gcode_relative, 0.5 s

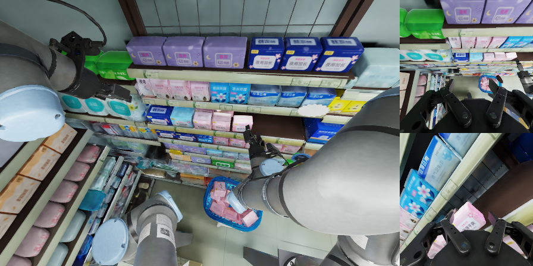R 569 -111 70, 99 17 -1, 11 -67 -73, 87. L 375 360 427, 47 -1 -88, -1 -100 0, 88. Camera 73 -4 764, 52 19 -83, 20 -98 -10

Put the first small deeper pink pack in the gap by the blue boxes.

T1 G91 G1 X-7.9 Y-1.5 Z-0.3 A0.0 B0.0 C0.0 S87.3
